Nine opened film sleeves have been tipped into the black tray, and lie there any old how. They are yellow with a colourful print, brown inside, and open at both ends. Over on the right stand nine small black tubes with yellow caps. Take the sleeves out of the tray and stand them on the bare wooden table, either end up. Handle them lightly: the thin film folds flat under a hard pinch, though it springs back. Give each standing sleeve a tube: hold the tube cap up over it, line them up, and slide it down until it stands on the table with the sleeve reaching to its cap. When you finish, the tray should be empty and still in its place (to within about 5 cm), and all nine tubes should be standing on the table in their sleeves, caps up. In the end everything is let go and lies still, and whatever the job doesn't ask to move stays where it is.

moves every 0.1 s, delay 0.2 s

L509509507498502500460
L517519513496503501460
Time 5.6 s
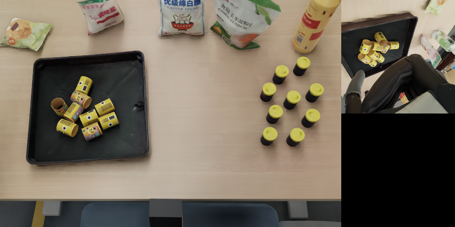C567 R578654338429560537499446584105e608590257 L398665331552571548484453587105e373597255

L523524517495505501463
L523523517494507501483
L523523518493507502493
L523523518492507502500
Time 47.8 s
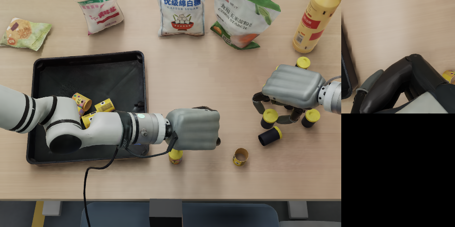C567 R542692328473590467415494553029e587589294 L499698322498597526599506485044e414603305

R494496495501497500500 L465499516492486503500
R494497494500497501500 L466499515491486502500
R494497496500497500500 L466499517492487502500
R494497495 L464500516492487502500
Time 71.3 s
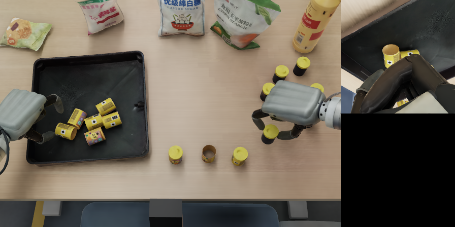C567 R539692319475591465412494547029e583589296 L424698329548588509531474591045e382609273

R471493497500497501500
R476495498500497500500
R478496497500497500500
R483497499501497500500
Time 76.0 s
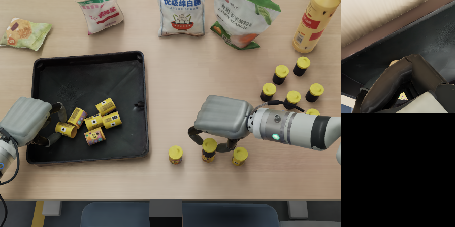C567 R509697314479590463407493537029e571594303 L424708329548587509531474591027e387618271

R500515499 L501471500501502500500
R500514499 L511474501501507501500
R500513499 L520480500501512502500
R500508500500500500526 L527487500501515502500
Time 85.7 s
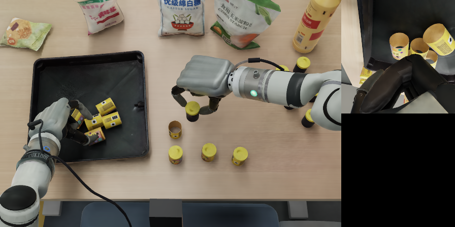C567 R501689332477590464410494542029e564586307 L444699326567572516465512593044e388625258

R496500499501496500500 L488500500501480497500
R496500498501497500500 L488500500501480497500
R495500499500497500500 L489500499501480497500e521517496
R496501500 L489499500502480498500e523516501
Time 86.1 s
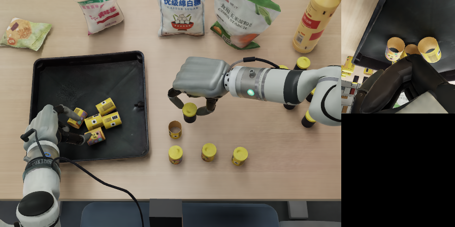C567 R499689331479590463407494537029e562586307 L438698326562569538439513578044e396633253

R497502500 L491500500502480499500
R499502499 L497500500501489499500
R500502501 L498500500500490499500
R500503501 L493499500501487499500e514506512
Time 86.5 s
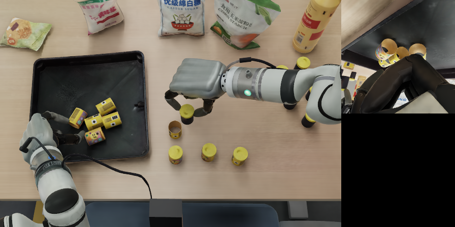C567 R498690331480590462407494536029e562587307 L435698325553567552423512563044e403638252

R500503500 L495500500501488499500e513505515
L495500501500493501500
L494499501500495500500
L494499500500496500500
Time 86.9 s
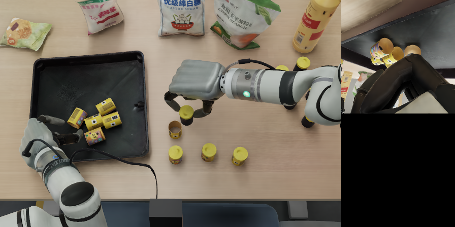C567 R498691331480590462407494536029e561588307 L432698325545566561414513550044e408640255

L497500500e498498510
Le498498510
hold
hold
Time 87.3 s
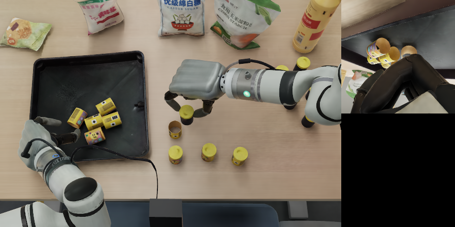C567 R498691331480590462407494536029e561588307 L431698325543565562412513546044e409640256

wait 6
R493500498 L499503509
R486501495 L498507519501499499500
R481502492 L499508521
R482503493 L500509517501498499500e503496521
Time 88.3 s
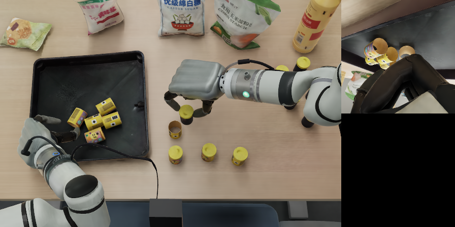C567 R496691331480591463407494536029e561588307 L430700329542565563412513546044e409640260

R488505495 L502510511e503496522
R494507497 L500509509501499501500
R498507500 L500510504
R499505500 L503510501
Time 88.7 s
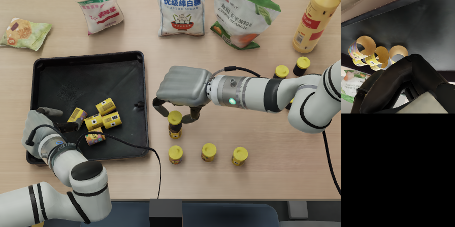C567 R491693328480591462407494535029e559590308 L429703334541564565411512544044e410639265

R499502499 L503506501e500496513
R500502499 L504505500e500494516
R500503500 L501504501
R500503500 L500505500
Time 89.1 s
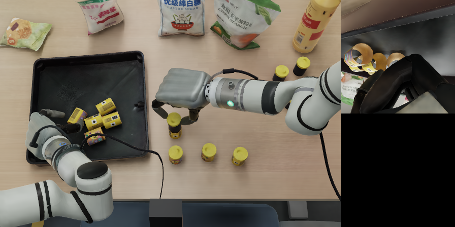C567 R491694329480590462407494536029e558592308 L430706334541564565411514543044e411639267

R500503500 L502507500
R500504500 L504508500e503497510
R500503499 L504505500500501499478e502495513
L501502501500501500478
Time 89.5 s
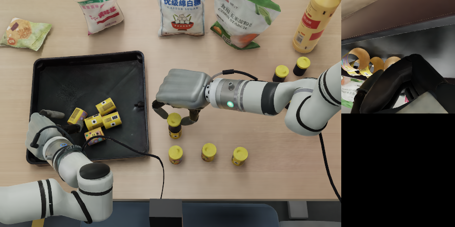C567 R491696329480591463407494536029e558593308 L430709334541563566411513543044e412638270

L499500501500500500490
hold
hold
L501501499
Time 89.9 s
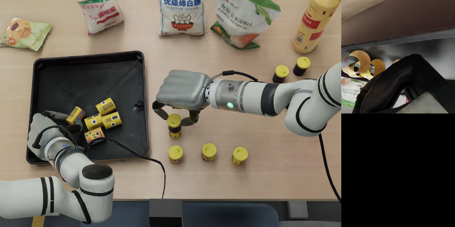C567 R491696329480591463407494536029e558594307 L430709334541563565411513544026e412637272

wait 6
R500505500 L500493499
R500511500 L500485500
R500515500 L499478502500502501500
R500516500 L500477503500505502500
R500514500 L507480503499511503500e489484519
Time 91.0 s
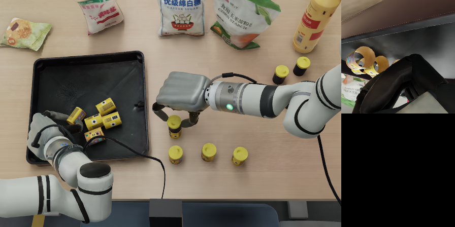C567 R491699329480590462407494536029e557596307 L431706333542565563412514545026e410636273

R500512500 L513484502497516505500e490481523
R500508500501500500526 L516486503496518506500
R500505500501500500526 L517488503497518505500
R500502501500500500515 L518491502497519505500
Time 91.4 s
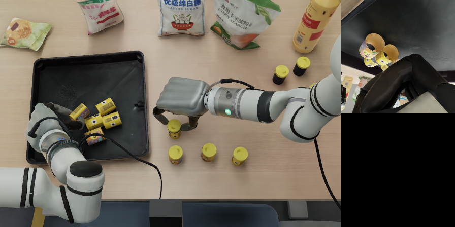C567 R491704328480590463407494536032e556602306 L436700333550571549422513561026e406630280

R501500502500500500506 L519492501497519506500
L519492502498518506500
R500499501 L520493502498518506500
R502492502 L520494501498518506500
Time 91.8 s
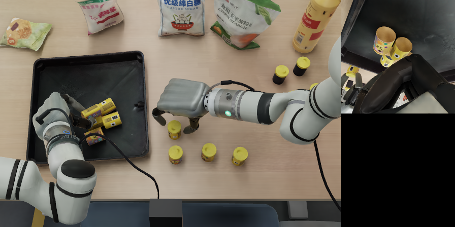C567 R491705328480590462407494536044e556602306 L442698333555577533437512577026e405625285

R504484503 L520494501499519506500
R512485509500503500500 L520494501499519507500
R520491513500505500500 L520494502499518507500
R526496514500507500500 L521494502500518506500
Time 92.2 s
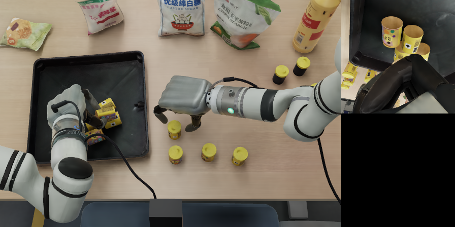C567 R492701329480590462407494536044e558599306 L450696332553583515458511590026e406620291

R527498512500508500500 L521495502501519506500
R526498512500508500500 L521495501501519507500
R526499513500508500500 L521494502501519507500
R526500513500508500500 L521494501502518507500
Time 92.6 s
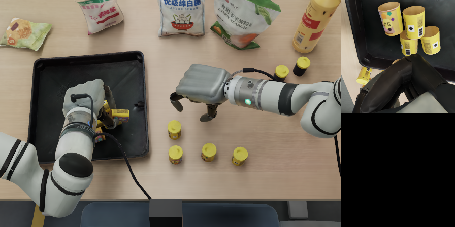C567 R502699334476590465411494545044e563597305 L458695332547588500482510598026e408615297

R527500514500508500500 L521494501502518507500
R527500514500508500500 L522495501503519506500
R527500514501508499500 L522495502503519506500
R527500514501508499500 L521495501504519507500
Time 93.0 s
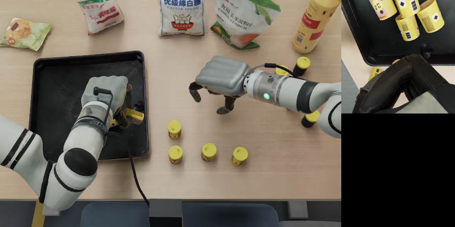C567 R513699340472590467417494555044e568597304 L468694331534593489511508599026e414609303

R527499514500508500500 L521494502504518507500
R527499514500508500500 L521495501504518506500
R527500514500508500500 L521495502505518506500
R527500514500508500500 L521495501505519506500
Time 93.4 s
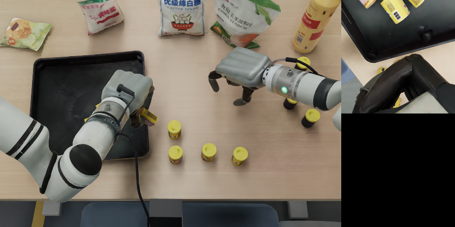C567 R523699346469590471423494564044e572597302 L476693331521597485535507593026e419604306

R527500514501508499500 L522495501506519505500
R527500513500508500500 L522495502506519505500
R527500513500508500500 L521496501506519505500
R527500513501507499500 L522497501507519504500
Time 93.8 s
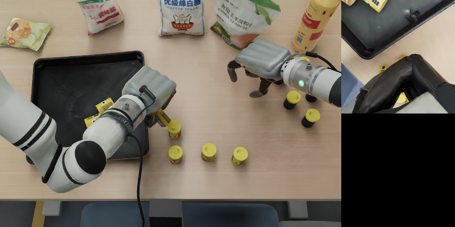C567 R532699351466590474430494571044e575597300 L483692330510599486555506583026e424600309

R525500512500508500500 L521498501507518504500
R523500511500508500500 L521500500507518504500
R520500510500508499500 L522501499507519503500
R516500508500508500500 L522504499507519503500
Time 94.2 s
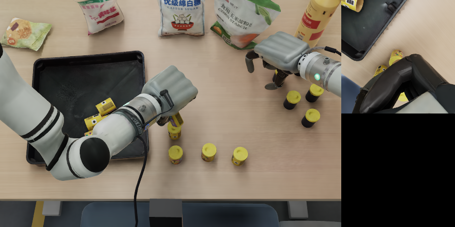C567 R542699356463590478438494578044e578598299 L491691330500600494575504566026e429596310

R514499507500508500500 L521506499508519503500
R513500505500508500500 L518508499508519502500
R511499506500508500500 L516510498508519502500
R509500505499508500500 L512511499508519502500
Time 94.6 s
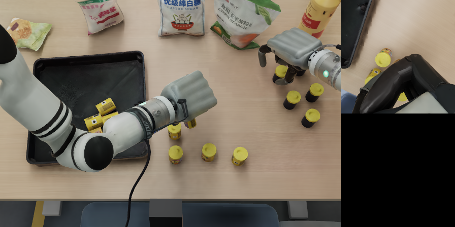C567 R549699359461591483448494585044e579598298 L500693330495600506591502542026e433596311

R507500504500508501500 L510511499508519501500
R507500504500509501500 L506509500508519501500
R507500503500509501500 L505509500508518501500
R504499502500505500500 L503505500505511500500
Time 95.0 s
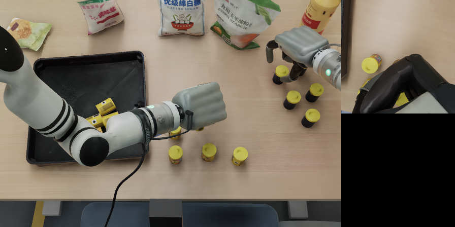C567 R552699361460591487456494590044e580597297 L504697330496599516598501520026e434599310

R504499502500504500500 L502505499503508500500
R505499503500505500500 L504505499503509499500
R504499503500505501500 L504505499504508499500
R504500502499503501500 L504505499503505500500
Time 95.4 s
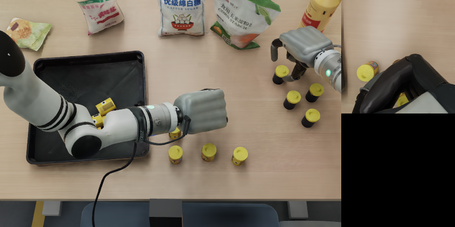C567 R554699362459591490463494593044e581597297 L505699330499597523600500504026e433600310

R505500502499502500500 L505505498
R506500503 L505504498
R503499503 L504502497
L503501498
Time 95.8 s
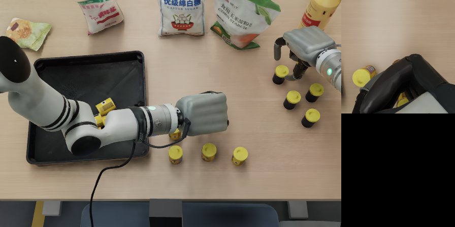C567 R555699362458590491467494594044e581597297 L506701330500597526600501498026e434602309

L502500498
L502499498
L502499498
L502499499
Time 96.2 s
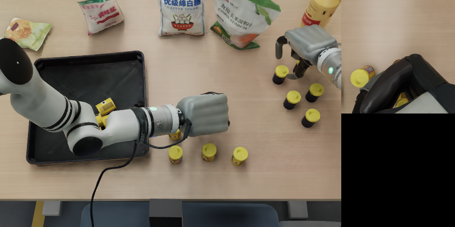C567 R556699363458591491467494594044e581597297 L507702330500597526600501498026e435603309

hold
hold
hold
R500508500 L501507499
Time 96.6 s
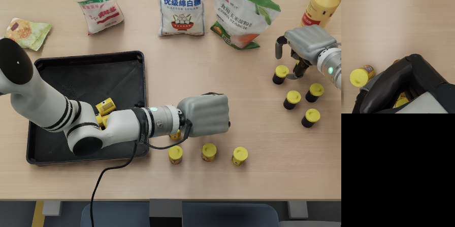C567 R556699363458591491467494594044e581598296 L507702329500597526600500498026e435604308

R500516499 L501514500
R500516497 L500515499
R500512497 L500512499
R501507499500501500474 L499508495
R501505498500501500474 L499506492
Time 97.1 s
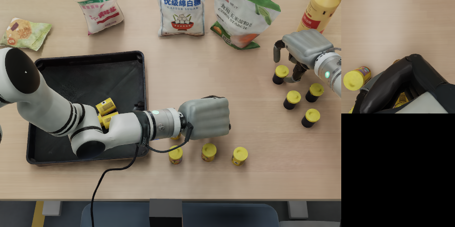C567 R556704363458591491467494594044e580602296 L508706329501596526600500497026e436607307

R501502499500500500487 L499505490
L499505490
L498504493499499500525
L498503497499499500525
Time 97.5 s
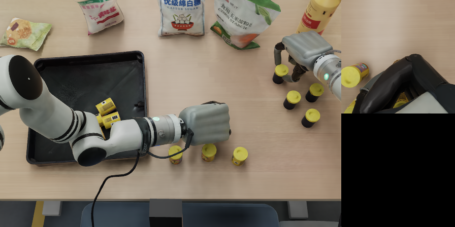C567 R556705363458590492468494594029e580603296 L508708326501596527600500497026e436609306

R501496500 L499502500500500500514
R501491500 L499501500500500500505
R500485501
R499481502 L499499500
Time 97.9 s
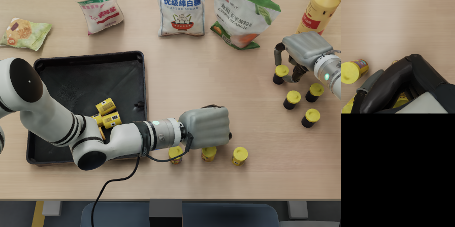C567 R556704362458590491468495595029e580601296 L508709326501596526600500497044e436610306

R495480500 L499493501
R493482498501498500500 L499486501e492490505
R488486495501496501500 L500482502e491486506
R487488494501494500500 L499482502
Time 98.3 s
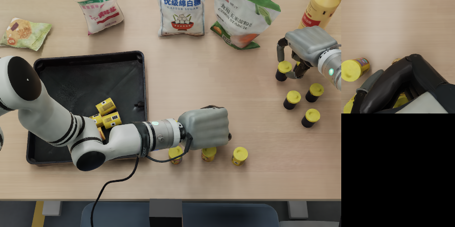C567 R555698361459591490467495594029e582595296 L508706325501596526600500497044e435608307

R485491491501493500500 L495484504
R485492491501493500500 L492484505
R485493491500493500500 L488488507
R485494491500493500500 L486491507
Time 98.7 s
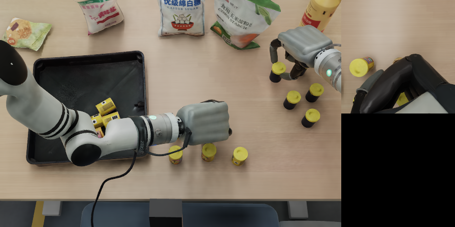C567 R550694357459590488459494591029e582591297 L506700326501597525600500498044e432603309

R485495491501493500500 L483495508
R484496490501493500500 L482496508
R484495490500493500500 L482497509
R484495490500493500500 L482498508
